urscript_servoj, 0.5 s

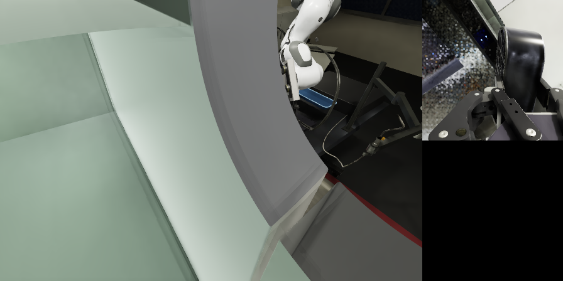R joints 17 -49 24 -168 -102 132 -103, 421 135 609, 96 -27 0, -15 -55 82, 44. Camera 886 615 957, -45 -61 -66, -80 60 0
servoj([0.2980, -0.8580, 0.4223, -2.9378, -1.7750, 2.3123, -1.8027])
rq_move(126)

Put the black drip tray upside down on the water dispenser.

servoj([0.1863, -0.8529, 0.3080, -2.8006, -1.8293, 2.4266, -2.3445])
rq_move(243)
